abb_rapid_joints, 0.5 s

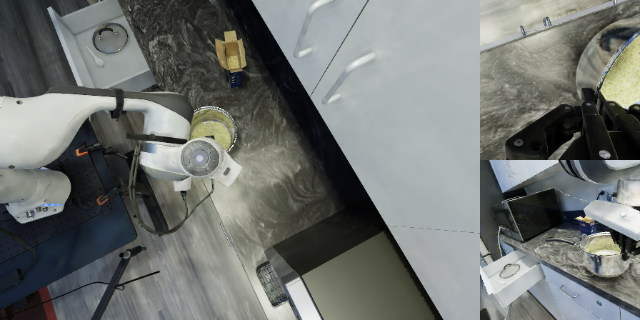R joints -18 21 -7 -108 19 128 -17, 588 -214 103, 8 20 -98, 34 92 22, 7. Camera 577 -409 897, 10 18 -98, 88 -48 0
MoveAbsJ [-17.6,21.4,-7.0,-108.4,19.4,127.9,-16.9], vmax, fine, tool0;
g_MoveTo 7.0;

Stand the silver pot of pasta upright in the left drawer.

MoveAbsJ [-9.9,-0.6,-1.8,-137.0,17.9,139.6,-8.7], vmax, fine, tool0;
g_MoveTo 0.0;
